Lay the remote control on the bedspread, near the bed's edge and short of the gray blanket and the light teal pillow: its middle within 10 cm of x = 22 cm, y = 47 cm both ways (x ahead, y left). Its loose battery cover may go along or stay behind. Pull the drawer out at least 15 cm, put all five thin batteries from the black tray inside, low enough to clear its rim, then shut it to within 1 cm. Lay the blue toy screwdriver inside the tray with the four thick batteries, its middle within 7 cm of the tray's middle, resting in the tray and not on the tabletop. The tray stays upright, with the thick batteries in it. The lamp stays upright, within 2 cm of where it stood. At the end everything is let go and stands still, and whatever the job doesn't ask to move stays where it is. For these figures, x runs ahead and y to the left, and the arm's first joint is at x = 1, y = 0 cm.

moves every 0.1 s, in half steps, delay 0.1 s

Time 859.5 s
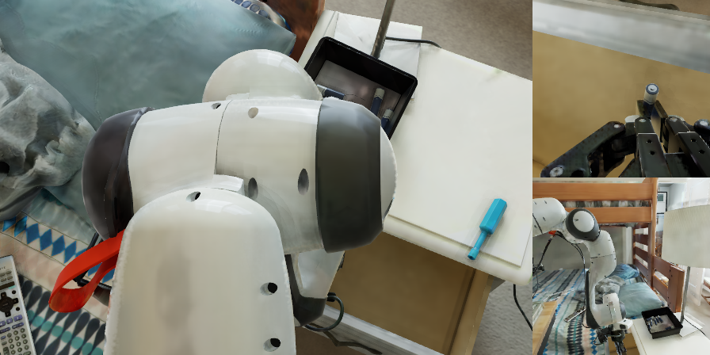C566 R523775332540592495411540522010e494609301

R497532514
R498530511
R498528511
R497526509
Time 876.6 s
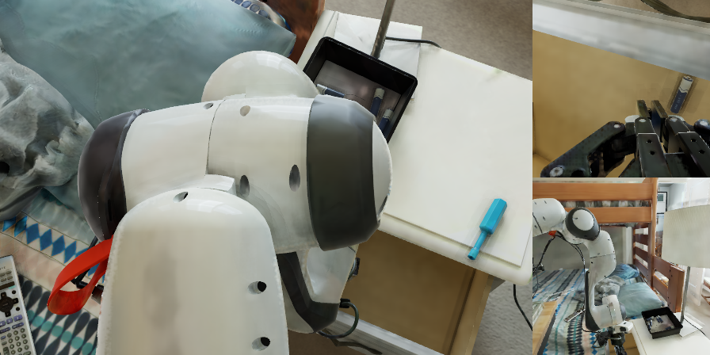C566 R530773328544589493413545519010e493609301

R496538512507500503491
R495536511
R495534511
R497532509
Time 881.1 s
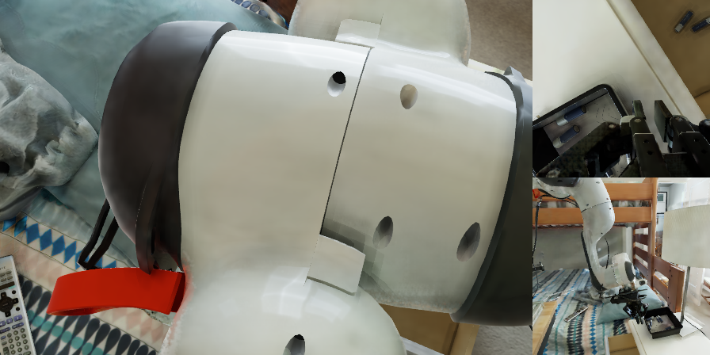C566 R527723358528595515421531448016e508569285

R497492556491464508500
R497496560488460511500
R497498548488468508500
R497498553488466508500
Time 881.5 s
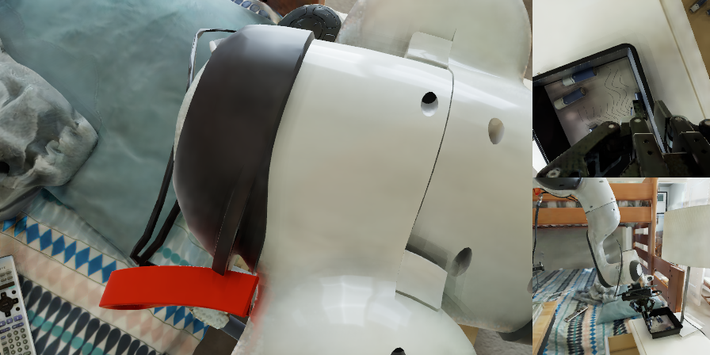C566 R526720369519596518430526434016e516572284

R494502548488466508500
R491502547487466509500
R490504528487474506500
R489506522489478505500
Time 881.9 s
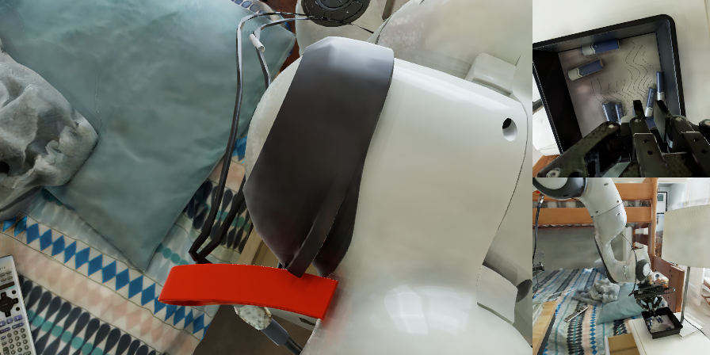C566 R527719378512597519439522424016e523577284

R487508516489478505500
R485508513489478505500
R485506510488480503500
R486506507488482503500
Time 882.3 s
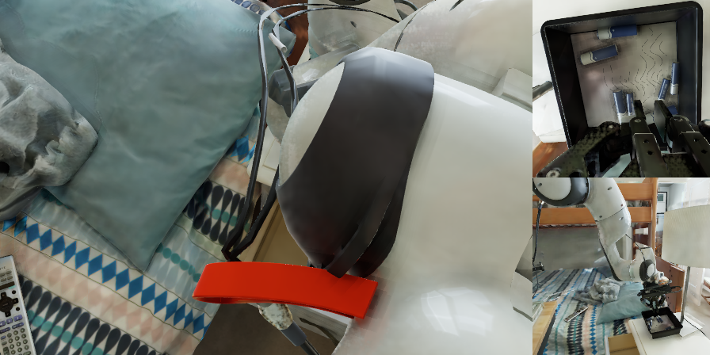C566 R527718384508598519445521419016e527581284

R483506504488484503500
R482506502489484505500
R481506501491484504500
R481506496489486502500
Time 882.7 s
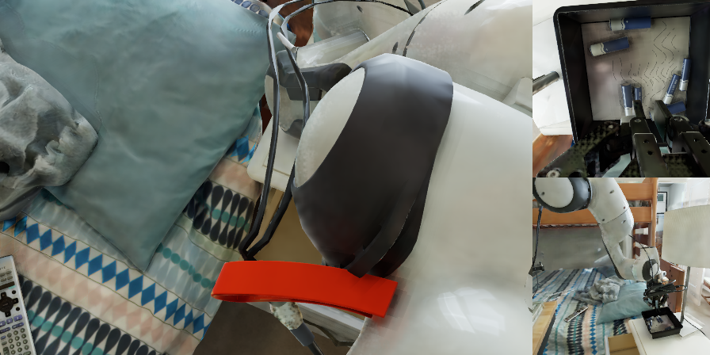C566 R527718387506598519450519416016e529583284

R482506491489488502500
R480506485489492502500
R480506482489492502500
R481506479488492501500
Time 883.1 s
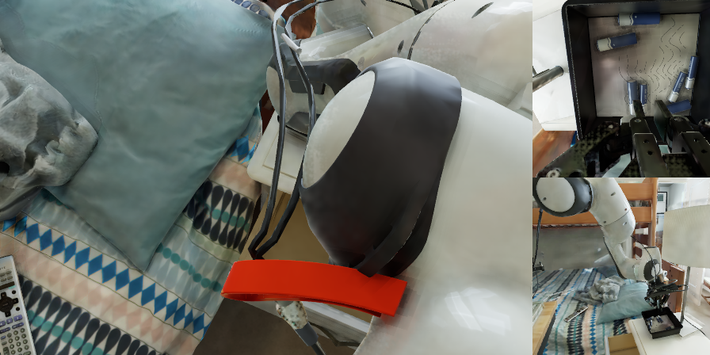C566 R527718389505598519451519415016e529585285

R480506477488492501500
R482504484491494501500
R487502487496496501500
R492502491
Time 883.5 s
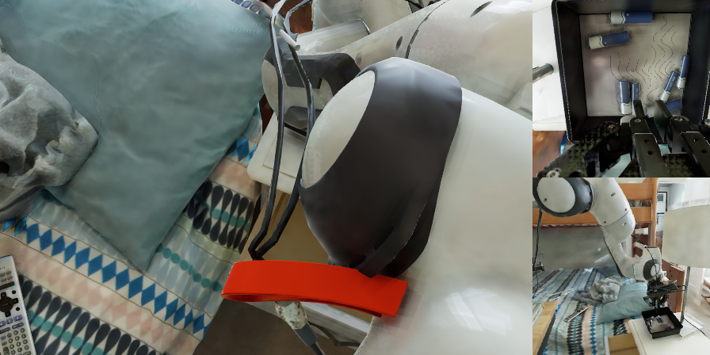C566 R526719388503599516453515413016e529585285

R497502492
R498500494
R501500494
R502498496
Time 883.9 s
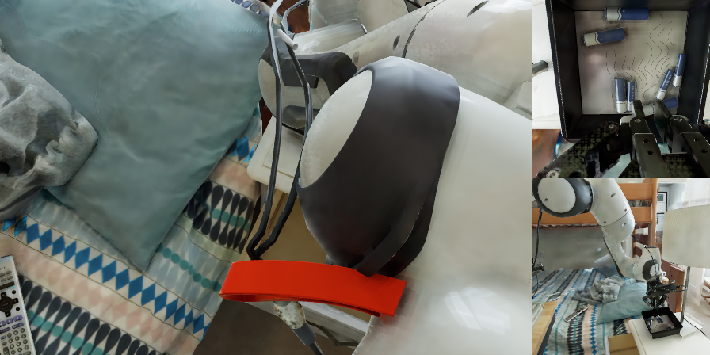C566 R525719387503599515454514412016e529585285

R503498498
R503496498
R502496499
R503494501
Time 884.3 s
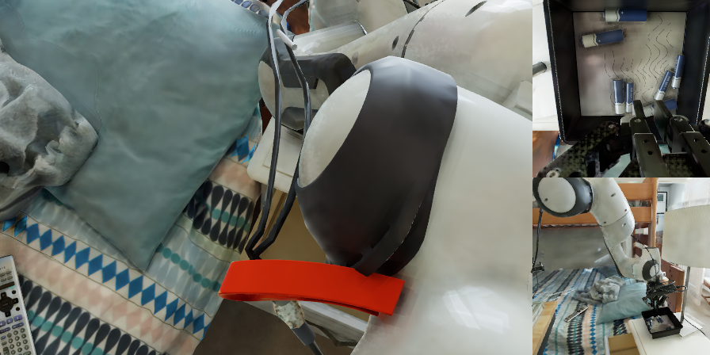C566 R525720387503599515454514412016e529585285

R501494502
R501494502
R500496500
hold
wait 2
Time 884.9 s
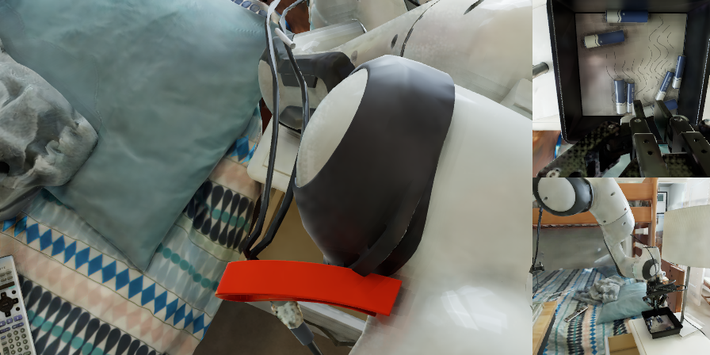C566 R525719387503599515455515412016e529584285

hold
hold
hold
R501528509500500500500
R502550513500498500500
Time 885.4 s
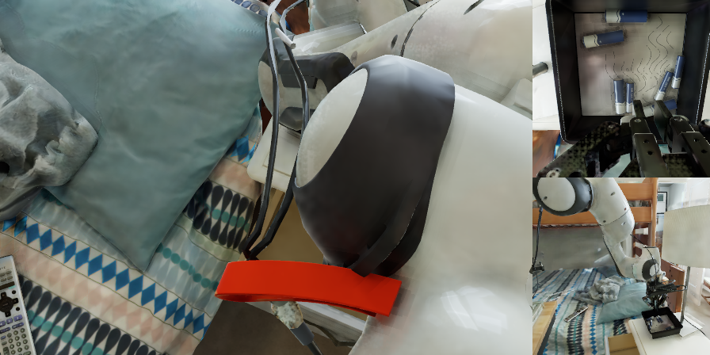C566 R525719386503599515455515412016e529585285

R501566519
R500562524502496499500
R499562527
R502558528
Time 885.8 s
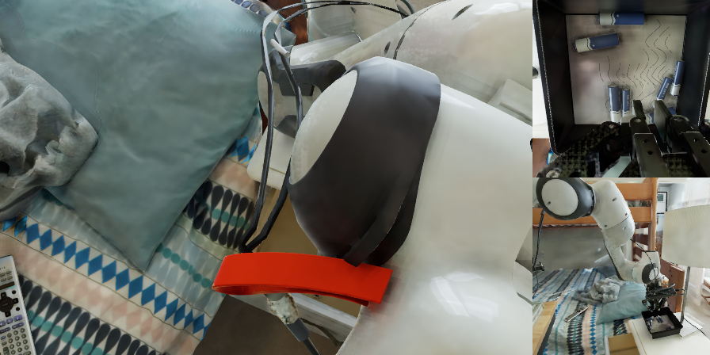C566 R525725386504599514455514412016e528587287

R505554525
R507548524
R506544523
R506540523
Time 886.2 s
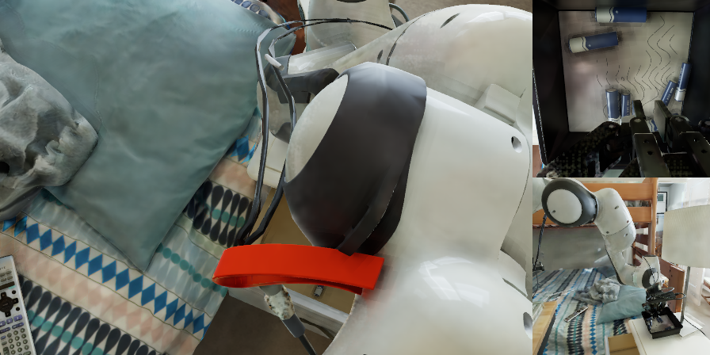C566 R525730386504599514455514412016e528591288

R505538521
R505536521
R505534521
R505532521
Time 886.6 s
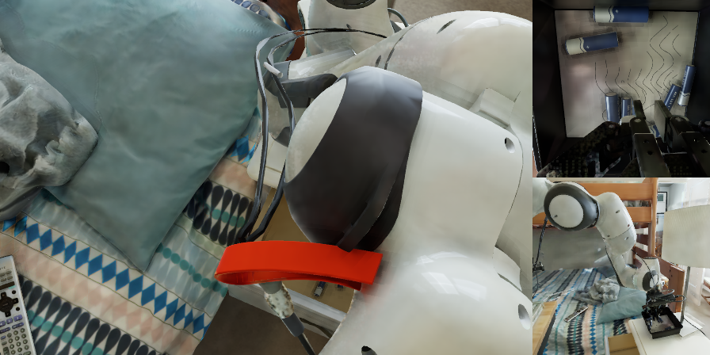C566 R525732386504599514455514412016e528593289

R505532518
R505528518
R505526518
R505524518
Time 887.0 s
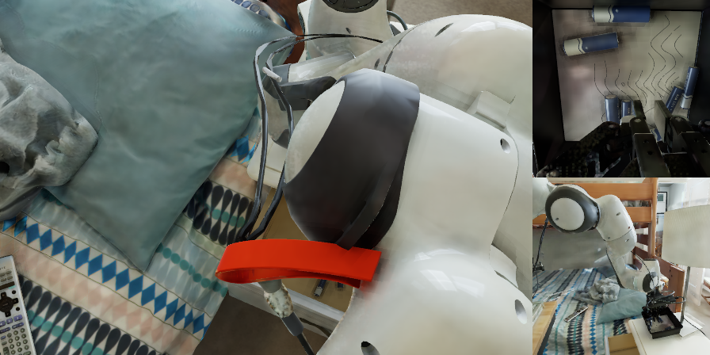C566 R525734387504599514456514412016e527595290

R505522518
R504520517
R504520517
R503518515
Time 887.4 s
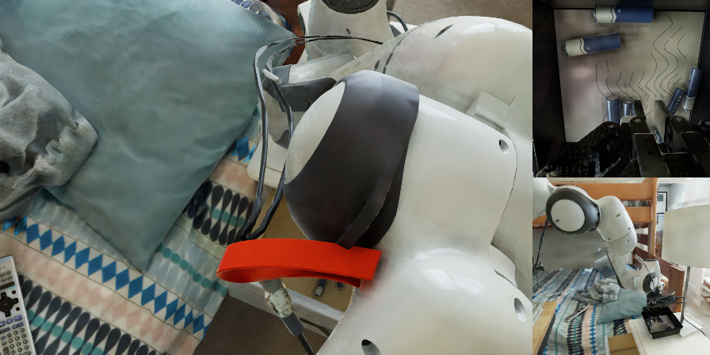C566 R525735387504599514456514411016e528596290

R501514512
R498508508
R498504504
R496504501
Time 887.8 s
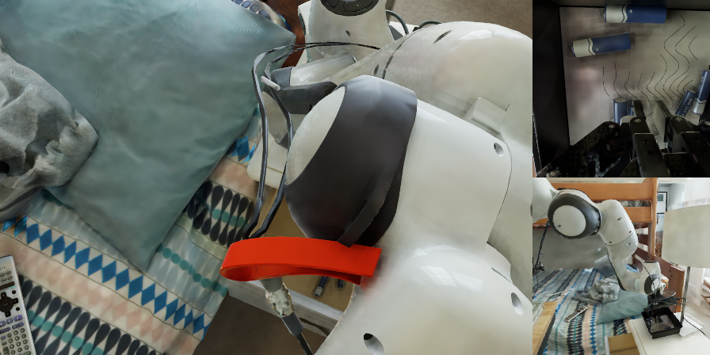C566 R526736389505599515457516411016e528598290

R496504498
R495504496
R495504496
R495504496
R495504496
R495504496
R495504496
R495504496
R497502499
R499502503
R501502504
R502502506
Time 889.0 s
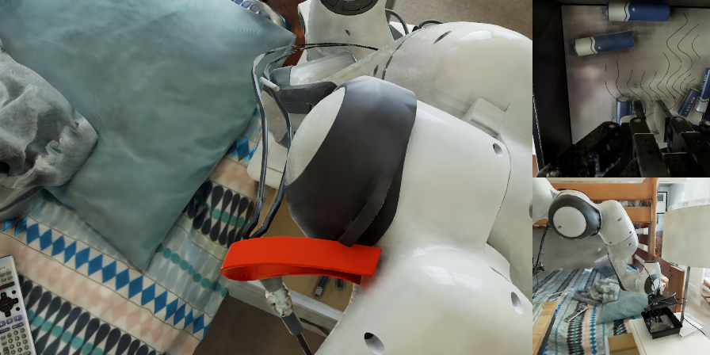C566 R526736390505599516456516411016e528599290

R505502507
R507502507
R506502505
R507502503
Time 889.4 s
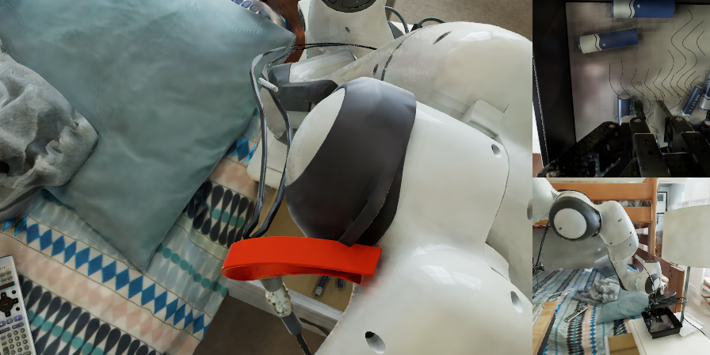C566 R526736391504599516456516412016e528600291

R507504500
R505502497
R505504494
R508498497
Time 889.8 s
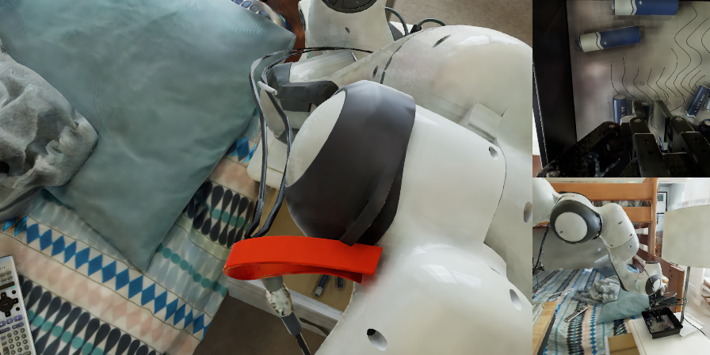C566 R525738391504599516455516412016e528601291

R510492500
R511494502
R509496503
R509498503
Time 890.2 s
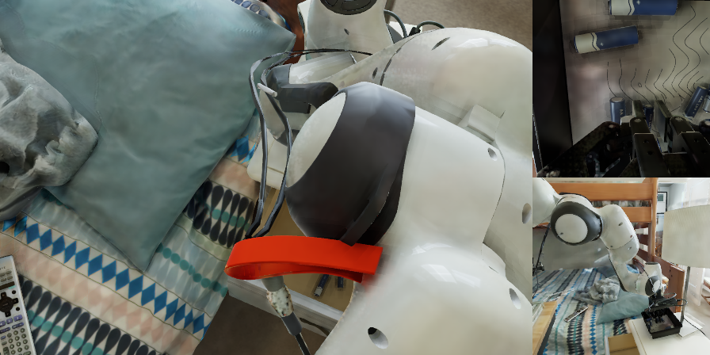C566 R525738391504599515456515412016e528602291

R509498503
R509498503
R509498503
R509498503
R509498503
R508498502
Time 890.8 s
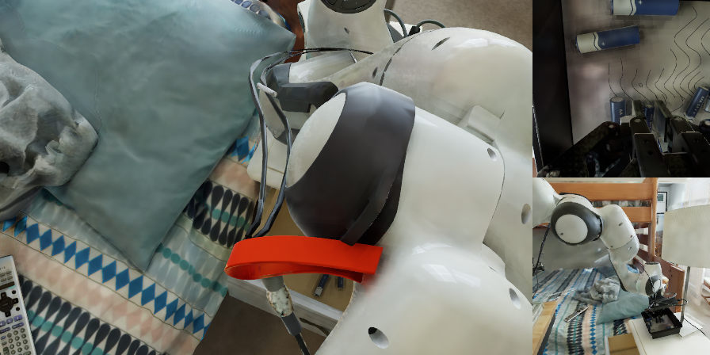C566 R525738391504599515456515411017e528602291

R507498500
R506498498
R505498497
R502498496
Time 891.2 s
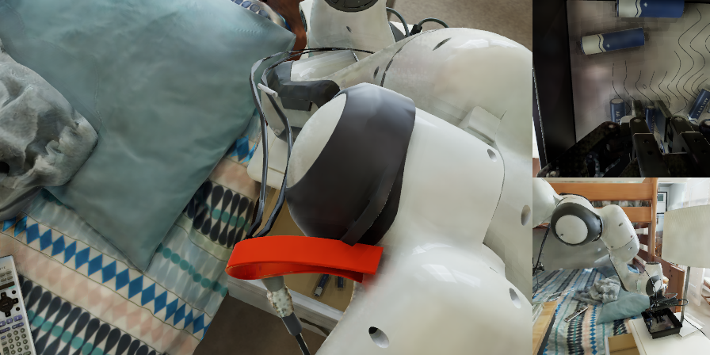C566 R526738392504599515457515411017e528602291

R502498496
hold
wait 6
R501498497498500501484
R501498497498500501484
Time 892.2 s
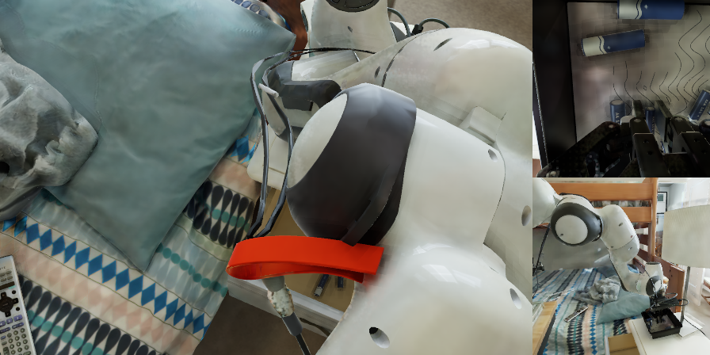C566 R526738392504599515456515411017e528602291

R501498497500500500486
R499498498500500500491
R497498499500500500491
R497498499500500500491
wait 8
R496494498
R498490497
R497482495
R495472493
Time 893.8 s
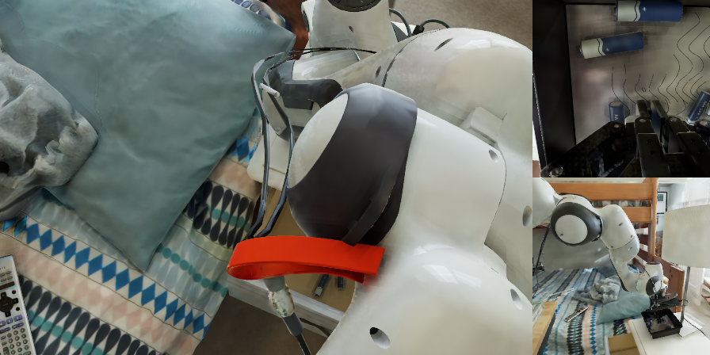C566 R527738391504599515456515411010e528602291

R495454489
R495436486
R495414482
R494400477
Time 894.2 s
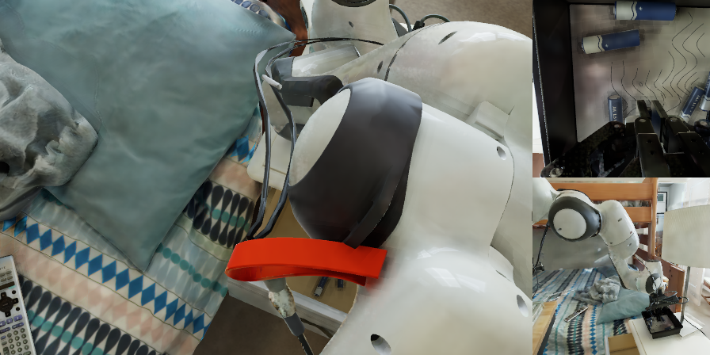C566 R526734391504599515457515411010e528598290

R495402479
R496410483
R495438486
R495462489
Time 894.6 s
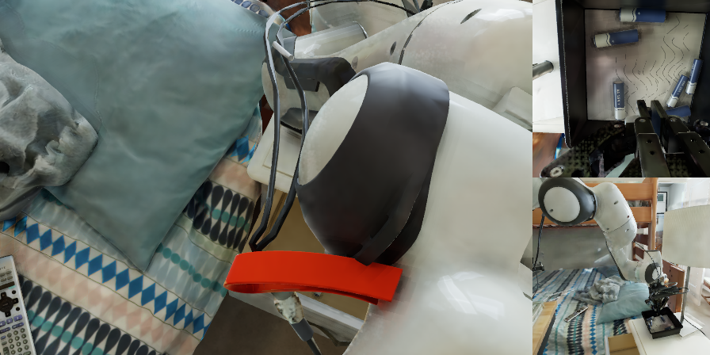C566 R526722390504599516458516411010e529589287

R493480490
R494490495
R496492498
R498492501
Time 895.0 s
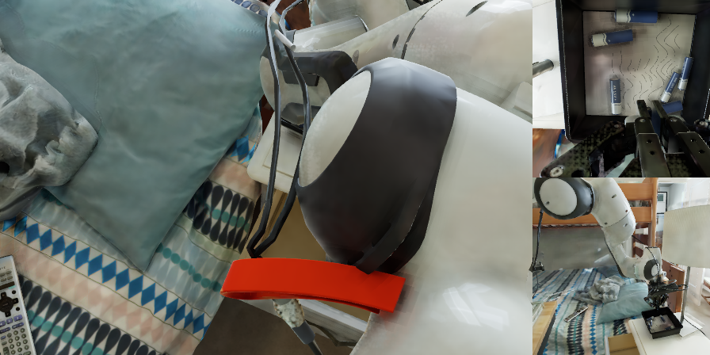C566 R526719388504599515457515411010e529586285

R501494502
R501496502
hold
hold
